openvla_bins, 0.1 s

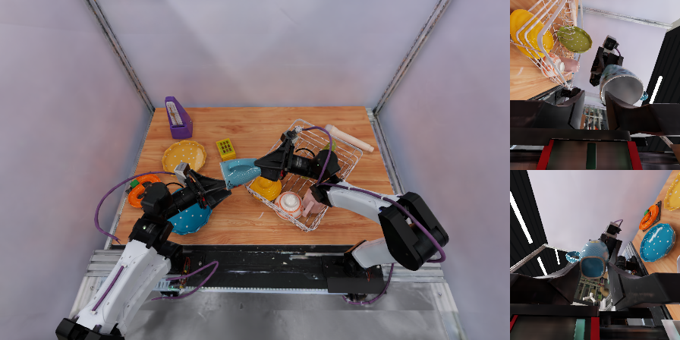R 8 -12 661, -97 -25 -4, -13 35 93, 59. L -89 52 676, 81 -46 36, -2 -64 -77, 42. Camera 855, -2 -51 -86

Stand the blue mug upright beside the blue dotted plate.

128 128 128 128 128 128 51 129 126 128 129 128 126 118
